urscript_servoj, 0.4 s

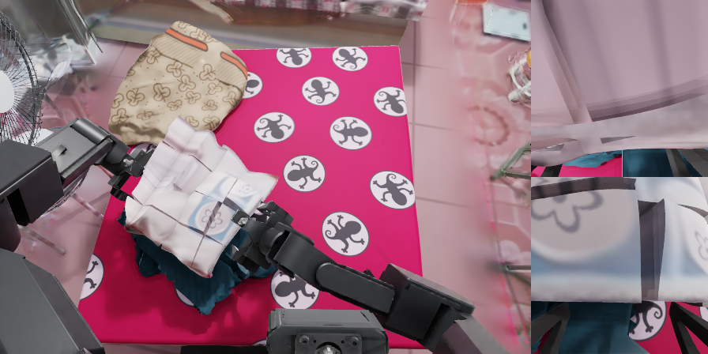R joints -25 13 65 -112 -15 -12 64, 330 94 119, 50 55 -67, 83 -54 17, 95. L joints 76 -47 -104 61 -26 -53 71, 431 323 104, -29 -64 -71, -85 51 -11, 87. Camera 85 44 849, 46 2 -89, 3 -100 -1
servoj([-0.4280, 0.2340, 1.1361, -1.9584, -0.2577, -0.2030, 1.1256]) # right
rq_move(13) # right
servoj([1.3190, -0.8267, -1.8149, 1.0591, -0.4565, -0.9261, 1.2404]) # left
rq_move(33) # left

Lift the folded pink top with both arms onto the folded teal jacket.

servoj([-0.3998, 0.2472, 1.1534, -1.9067, -0.2518, -0.2023, 1.1025]) # right
rq_move(14) # right
servoj([1.2908, -0.8062, -1.8143, 1.0464, -0.4555, -0.8971, 1.2426]) # left
rq_move(30) # left
